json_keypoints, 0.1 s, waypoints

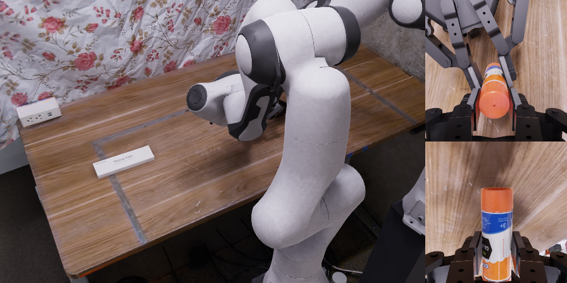R 500 33 95, -22 65 -73, -94 -33 -1, 25. L 484 78 124, 25 -66 -71, -96 -10 -25, 25. Camera -398 695 1032, 64 -36 -68, -49 -87 -1
{"right": {"points": [526.5, -45.2, 182.8, 521.2, 40.2, 95.6, 478.4, 25.0, 95.2]}, "left": {"points": [453.8, 156.7, 208.9, 462.2, 75.4, 118.3, 505.7, 79.9, 129.5]}}

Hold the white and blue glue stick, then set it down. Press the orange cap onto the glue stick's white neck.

{"right": {"points": [522.2, -36.6, 189.4, 502.2, 46.9, 104.9, 483.4, 39.9, 104.9]}, "left": {"points": [454.1, 152.9, 206.2, 472.5, 74.0, 117.2, 492.2, 75.8, 121.9]}}
